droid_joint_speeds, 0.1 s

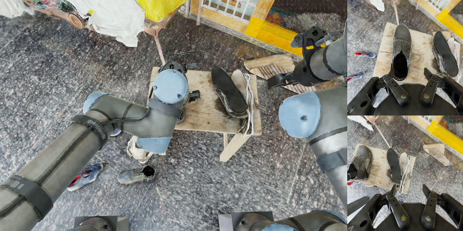R joints -79 -74 -111 -67 90 1, 465 -350 741, 29 4 -96, 15 -99 0, 77. L joints -112 -93 -115 -40 92 -29, 471 -30 626, 35 -12 -93, 8 -98 15, 88. Camera 134 7 1292, 39 -2 -92, -3 -100 1

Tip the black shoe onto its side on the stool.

[0.00, 0.00, 0.00, 0.00, 0.00, 0.00, 0.12, 0.04, -0.03, -0.10, 0.17, -0.09, 0.01, 0.46]
